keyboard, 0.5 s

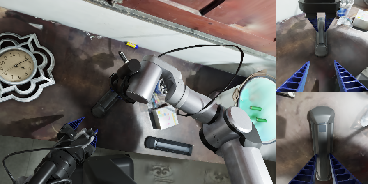R 207 836 76, -1 100 0, 74 1 -68, 32. L 100 788 -42, 56 57 60, 74 -1 -67, 62. Camera 866, 33 94 9, 94 -33 0

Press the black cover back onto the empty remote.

R> a1 f2 w1 x32
